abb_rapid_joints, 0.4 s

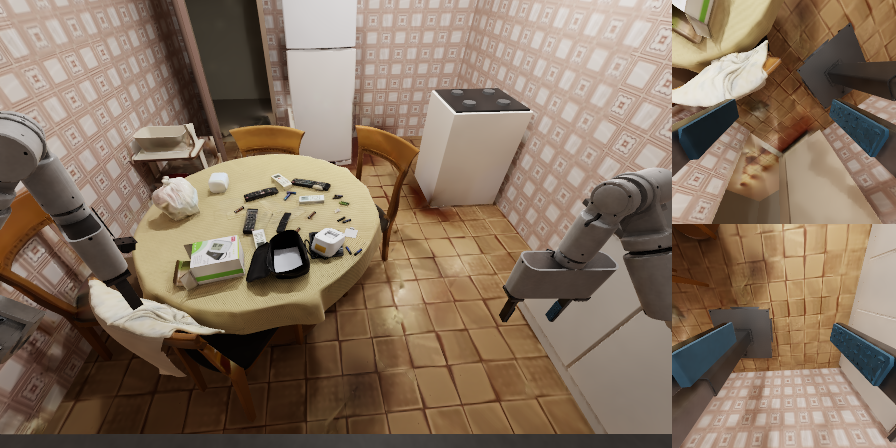R joints -50 57 78 -100 45 132 21, 403 -425 299, -2 -1 -100, 0 -100 1, 94. L joints -141 -66 124 -107 -64 132 -16, 405 423 397, -7 -2 -100, -65 -76 6, 94. Torso joints 425. Base. Camera 56 -1 879, 75 0 -66, 0 -100 0
T_ROB_R: MoveAbsJ [-49.8,56.8,77.7,-99.9,45.5,131.6,20.6], vmax, fine, tool0;
T_ROB_R: g_MoveTo 94.0;
T_ROB_L: MoveAbsJ [-141.4,-65.7,123.9,-107.2,-64.0,132.0,-15.8], vmax, fine, tool0;
T_ROB_L: g_MoveTo 94.0;
Set_torso [424.7];
Set_base [0.0,0.0,0.0];

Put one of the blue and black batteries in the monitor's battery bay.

Set_base [17.2,-10.0,1.0];
